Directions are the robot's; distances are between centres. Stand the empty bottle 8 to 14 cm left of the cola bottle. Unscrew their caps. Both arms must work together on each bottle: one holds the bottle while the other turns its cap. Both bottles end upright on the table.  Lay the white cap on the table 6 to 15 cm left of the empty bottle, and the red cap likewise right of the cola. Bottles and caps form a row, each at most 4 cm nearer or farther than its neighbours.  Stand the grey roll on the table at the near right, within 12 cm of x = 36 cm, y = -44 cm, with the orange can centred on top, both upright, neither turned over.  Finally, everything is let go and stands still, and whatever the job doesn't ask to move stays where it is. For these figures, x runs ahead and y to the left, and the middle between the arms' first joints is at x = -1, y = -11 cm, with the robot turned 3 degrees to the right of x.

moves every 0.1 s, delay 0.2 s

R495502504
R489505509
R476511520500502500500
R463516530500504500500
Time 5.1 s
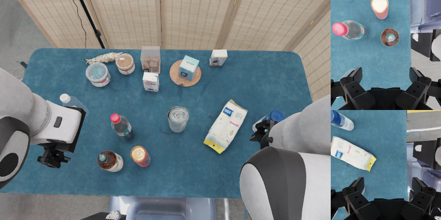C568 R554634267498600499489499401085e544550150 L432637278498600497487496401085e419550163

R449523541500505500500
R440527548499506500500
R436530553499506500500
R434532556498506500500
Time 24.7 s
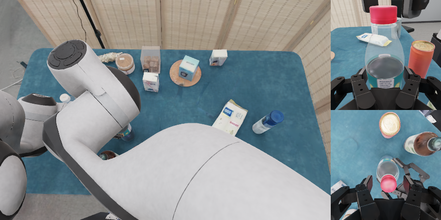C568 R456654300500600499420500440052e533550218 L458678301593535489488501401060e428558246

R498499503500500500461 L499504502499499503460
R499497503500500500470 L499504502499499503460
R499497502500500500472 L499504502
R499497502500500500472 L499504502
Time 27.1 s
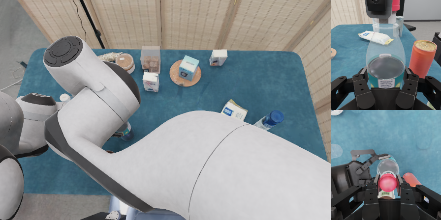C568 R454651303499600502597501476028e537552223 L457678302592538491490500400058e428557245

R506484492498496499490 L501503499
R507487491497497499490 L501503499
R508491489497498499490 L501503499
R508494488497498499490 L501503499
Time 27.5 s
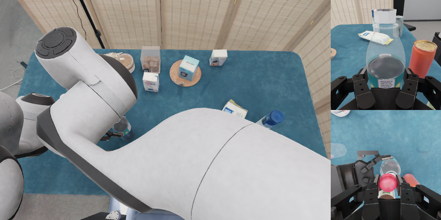C568 R453648304499600502598501479028e537552222 L457678302592538491490500400058e428557245

R507496487497498499490 L501503499
R507497487497498499490 L501503499
R507497487497498499490 L501503499
R508497487497498499490 L501503499
R507497489498498499490 L501503499
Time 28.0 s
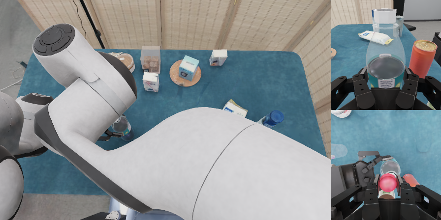C568 R453646305499600502598501479028e537552222 L457678302592538491490500400058e428557245

R507499492 L501503499
R505501495 L501503499
R503502497 L501503499
R501502499 L501503499
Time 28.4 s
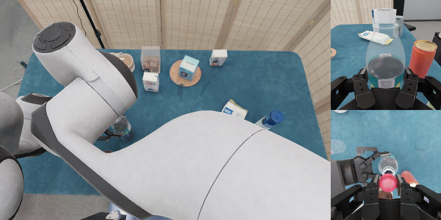C568 R454645302499600500598501481028e537551221 L457678302592538491490500400058e428557245

L500503499
L501503499
R499500502 L501503499
R498500502 L501503499
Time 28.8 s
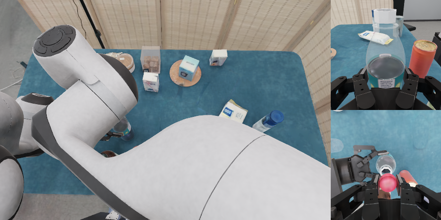C568 R455645301500600500598500481028e537550219 L457678302592538491490500400058e428557245

R498500501 L500503499
R498500501 L500503499
R498500501 L500503499
R498500501 L500503499
R498500501 L500503499
R498500501 L500503499
L500503499
L500503499
L500503499
L501503499
R507500500500502500490 L500503499
R514500500500505500490 L500503499
R531499500500510499490 L500503499
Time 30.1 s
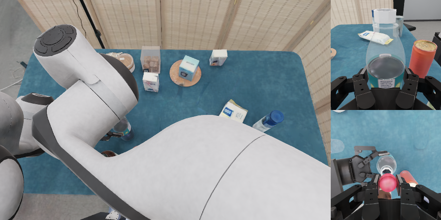C568 R455645301500600500598500481028e537550219 L457678302592538491490500400058e428557245

R547497500500515499490 L500503499
R564500500501520498490 L500503499
R575502500502523498490 L501503499
R573516498503523497490 L500503499
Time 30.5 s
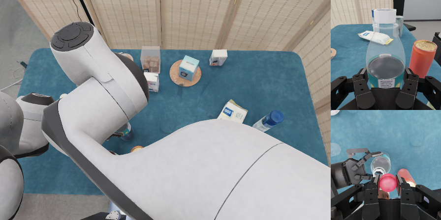C568 R462645302498600497596501471028e538549216 L457678302592538491490500400058e428557245

R565528496503523497490 L500503499
R546549494503520497490 L500503499
R529564493502519497490 L500503499
R514576493501513498490 L500503499
